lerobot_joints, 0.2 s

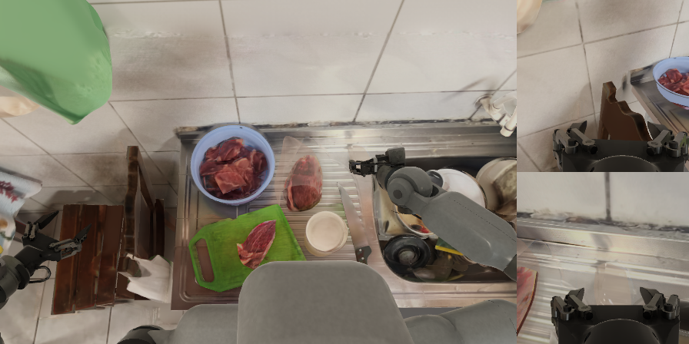R joints 22 13 -78 112 105 -26 30, 520 -306 39, 57 11 -81, 18 -98 0, 84. L joints 135 -49 -113 -123 -52 34 48, 295 455 233, 75 -30 -59, -37 -93 0, 89. Camera 61 17 1166, 35 0 -94, -1 -100 0
{"right_j1.pos": 22.4, "right_j2.pos": 13.1, "right_j3.pos": -78.4, "right_j4.pos": 112.3, "right_j5.pos": 105.0, "right_j6.pos": -25.9, "right_j7.pos": 30.3, "right_grip.pos": 94, "left_j1.pos": 135.0, "left_j2.pos": -48.7, "left_j3.pos": -112.5, "left_j4.pos": -122.6, "left_j5.pos": -52.3, "left_j6.pos": 34.3, "left_j7.pos": 47.9, "left_grip.pos": 100}

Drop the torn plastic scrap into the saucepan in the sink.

{"right_j1.pos": 21.5, "right_j2.pos": 15.3, "right_j3.pos": -78.9, "right_j4.pos": 110.3, "right_j5.pos": 104.7, "right_j6.pos": -24.8, "right_j7.pos": 30.3, "right_grip.pos": 85, "left_j1.pos": 135.0, "left_j2.pos": -48.7, "left_j3.pos": -112.5, "left_j4.pos": -122.6, "left_j5.pos": -52.3, "left_j6.pos": 34.3, "left_j7.pos": 47.9, "left_grip.pos": 100}
